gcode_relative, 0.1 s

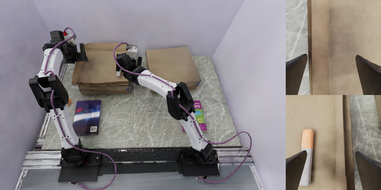R 509 72 160, 90 6 -42, 0 -99 -15, 87. L 553 373 158, 65 -15 -75, -1 -98 19, 87. Camera -122 7 858, 51 -3 -86, -2 -100 2

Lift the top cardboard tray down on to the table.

T1 G91 G1 X0.0 Y0.0 Z0.0 A0.0 B0.0 C0.0 S87.4
T2 G91 G1 X0.0 Y0.0 Z0.0 A0.0 B0.0 C0.0 S87.5
